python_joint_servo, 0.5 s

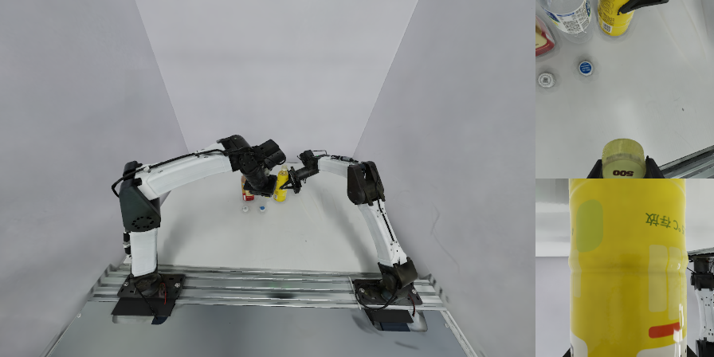R joints 22 143 120 -43 -64 117, 440 -53 110, -19 90 -40, -98 -19 2, 53. L joints -61 112 117 -73 -10 -43, 245 19 238, 34 -24 -91, -30 -94 14, 29. Camera -174 13 676, 75 0 -66, 2 -100 1
right.servo_j([0.392, 2.504, 2.095, -0.752, -1.115, 2.036])
right.gripper.move(0.053)
left.servo_j([-1.068, 1.956, 2.048, -1.269, -0.178, -0.757])
left.gripper.move(0.029)

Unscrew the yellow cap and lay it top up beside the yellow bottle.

right.servo_j([0.393, 2.511, 2.104, -0.770, -1.104, 2.034])
right.gripper.move(0.093)
left.servo_j([-1.057, 2.007, 2.048, -1.222, -0.175, -0.667])
left.gripper.move(0.000)
